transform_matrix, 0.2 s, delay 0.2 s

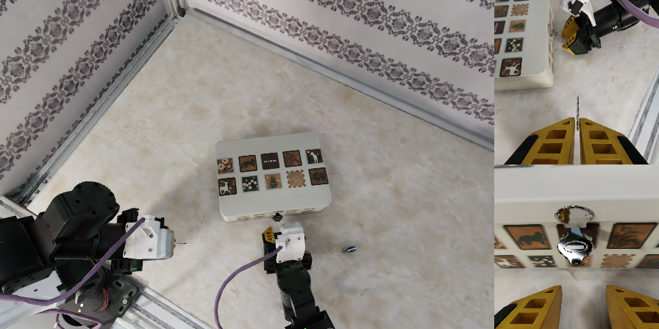R 292 -7 22, 71 53 -46, 60 -80 0, 34. L 149 161 168, 37 -61 -70, -86 -51 -1, 1. Camera 164 12 752, 30 16 -94, 49 -87 1
right matrix: 0.365 0.597 0.714 0.292 0.273 -0.802 0.531 -0.007 0.890 0.001 -0.456 0.022; gripper: 0.034
left matrix: 0.354 -0.858 0.373 0.149 -0.605 -0.514 -0.608 0.161 0.713 -0.010 -0.701 0.168; gripper: 0.001

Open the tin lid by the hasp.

right matrix: 0.143 0.591 0.794 0.302 0.100 -0.807 0.583 0.005 0.985 -0.004 -0.174 0.061
left matrix: 0.354 -0.858 0.373 0.149 -0.605 -0.514 -0.608 0.161 0.713 -0.011 -0.701 0.168; gripper: 0.000
